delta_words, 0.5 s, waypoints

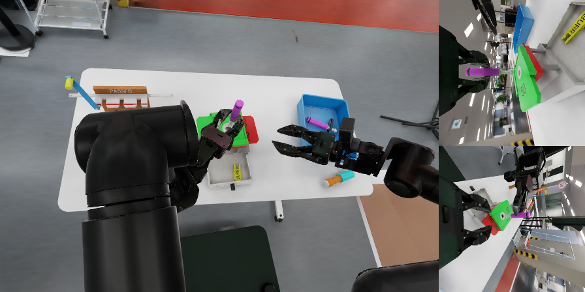R 288 633 323, -78 46 42, 48 0 88, 40. L 147 610 380, 49 26 83, -86 0 51, 24. Camera 850, 15 91 40, 99 -16 0

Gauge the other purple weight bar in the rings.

R right 0 open 2 L left 2 down 22 near 1 tipaway 0 close 24
